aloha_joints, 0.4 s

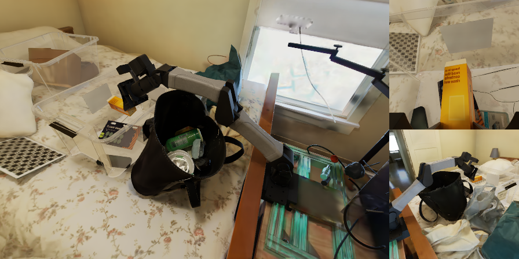R joints 4 150 153 -40 0 9, 656 49 225, 80 5 -60, -3 -99 -12, 44. Camera 132 553 677, 31 -71 -63, -90 -44 6
[0.064, 2.615, 2.674, -0.705, -0.002, 0.153, 0.59]

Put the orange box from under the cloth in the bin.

[0.064, 2.664, 2.686, -0.724, -0.004, 0.157, 0.00]
